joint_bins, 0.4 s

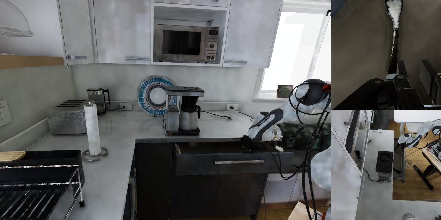R joints -62 46 17 -104 -24 167 46, 523 -497 99, 29 -18 -94, 93 27 24, 22. Camera 62 627 716, 76 -58 -30, -60 -80 3

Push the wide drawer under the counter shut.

108 91 149 106 141 110 119 65
